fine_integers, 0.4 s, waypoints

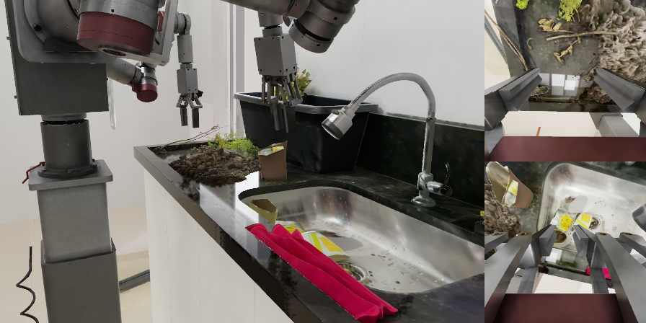R 403 -192 182, 20 6 -98, 24 -97 -1, 28. L 358 369 98, 1 -7 -100, 10 -99 7, 82. Camera -83 -1011 326, 41 88 -24, 91 -42 0
40288,-19223,18180,-30655,-3748,-3246,2772,35841,36875,9820,30716,1577,148,8218

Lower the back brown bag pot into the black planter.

40285,-19218,18179,-30655,-3749,-3245,2846,40993,20141,8464,30754,3946,2344,8219
